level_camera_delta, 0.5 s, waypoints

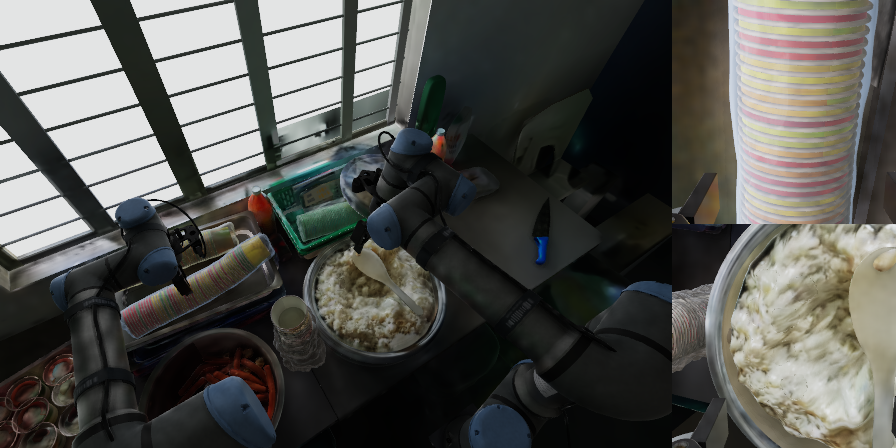R 87 767 538, -23 96 -15, 75 27 60, 88. L -427 907 513, 3 100 2, 54 0 -84, 88. Camera 1129, 0 78 62, 100 0 0

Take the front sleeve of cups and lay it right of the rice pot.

R500500500500500500499 L503574504502503497500
